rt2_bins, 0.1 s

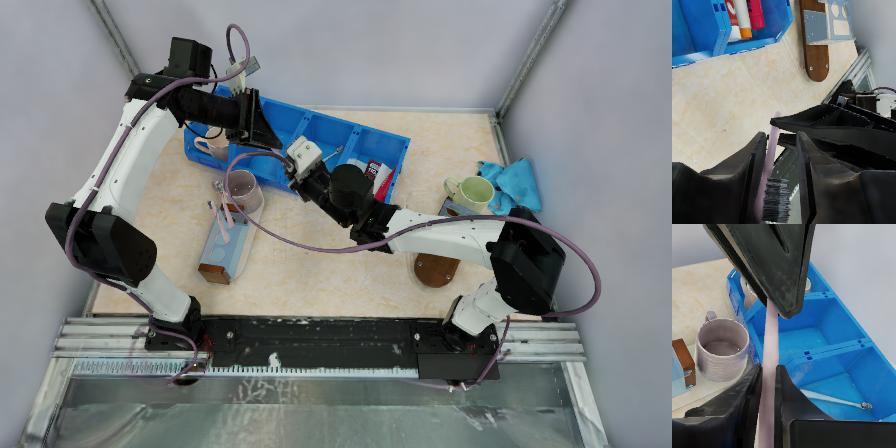R 295 77 275, 70 71 -1, 69 -67 27, 11. L 323 105 313, 26 -81 -53, -45 -59 67, 22. Camera -184 -14 874, 49 -1 -87, 1 -100 2

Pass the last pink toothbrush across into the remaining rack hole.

0 128 128 128 128 128 128 255 127 128 129 128 129 128 255
